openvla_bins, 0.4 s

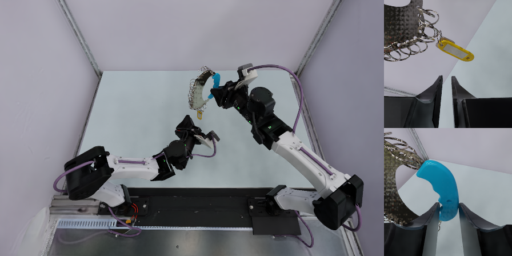R 89 -137 782, -56 -69 46, 81 -33 49, 27. L -10 -35 858, 35 -83 43, 49 55 67, 12. Camera 952, -1 -52 -85

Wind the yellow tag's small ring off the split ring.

129 127 131 124 120 126 0 136 128 121 117 140 120 31
